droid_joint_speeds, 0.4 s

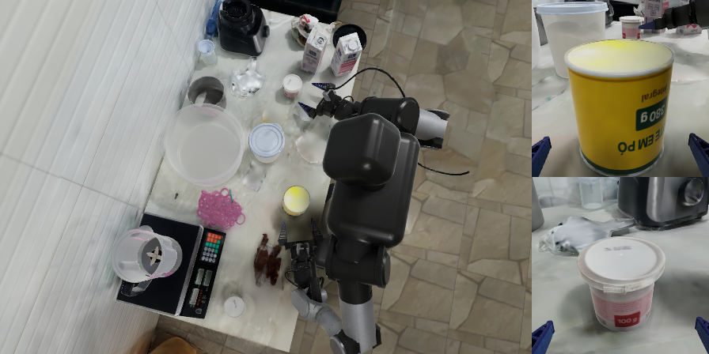R joints 43 -20 0 -107 -47 -21 -109, 235 -442 64, 92 -34 -21, -34 -94 0, 103. L joints 20 52 -36 -96 -21 -52 60, 144 94 75, 35 -94 -7, -94 -35 0, 103. Camera 215 270 1460, 7 -22 -97, -97 -26 -1

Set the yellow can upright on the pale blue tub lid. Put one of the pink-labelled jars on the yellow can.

[0.00, -0.05, 0.04, 0.00, -0.11, -0.03, -0.09, 0.00, -0.01, -0.03, -0.02, 0.01, -0.02, 0.02, 0.01, 0.00]
